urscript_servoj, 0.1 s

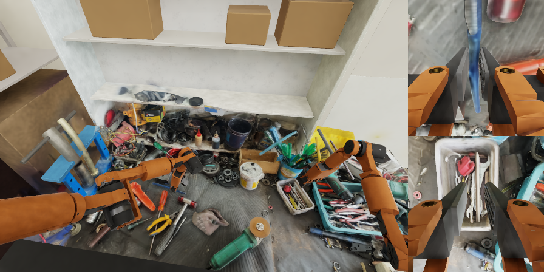R joints 143 -73 -101 -46 24 88 -25, 612 -385 142, 19 8 -98, 36 -93 0, 20. L joints -128 -105 145 -28 -12 72 58, 564 232 37, 6 25 -97, -97 23 0, 11. Torso joints 409. Base. Head 8 44. Camera 55 10 927, 72 10 -69, 14 -99 0
servoj([2.5031, -1.2750, -1.7642, -0.8082, 0.4247, 1.5352, -0.4285]) # right
rq_move(186) # right
servoj([-2.2373, -1.8247, 2.5266, -0.4814, -0.2115, 1.2524, 1.0063]) # left
rq_move(215) # left
set_torso([0.409])
set_base([0.000, 0.000, 0.0000])
set_head([0.1383, 0.7677])

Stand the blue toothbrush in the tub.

rq_move(181) # right
servoj([-2.2117, -1.7366, 2.5195, -0.7633, -0.2260, 1.4269, 0.9628]) # left
rq_move(255) # left
set_base([0.000, 0.000, -0.0001])
set_head([0.1374, 0.7664])
